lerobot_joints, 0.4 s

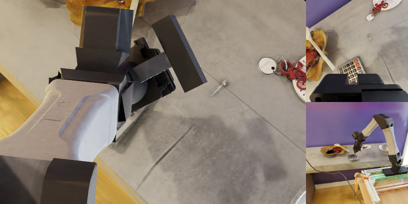R joints 33 115 66 -8 14 57, 381 246 65, 58 10 -81, -35 -87 -35, 0. Camera 157 -3 763, 31 26 -91, 64 -77 0
{"j1.pos": 33.4, "j2.pos": 114.6, "j3.pos": 66.0, "j4.pos": -8.0, "j5.pos": 13.8, "j6.pos": 56.8, "grip.pos": 0}

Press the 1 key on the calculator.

{"j1.pos": 33.3, "j2.pos": 118.2, "j3.pos": 64.5, "j4.pos": 2.3, "j5.pos": 19.8, "j6.pos": 72.6, "grip.pos": 0}
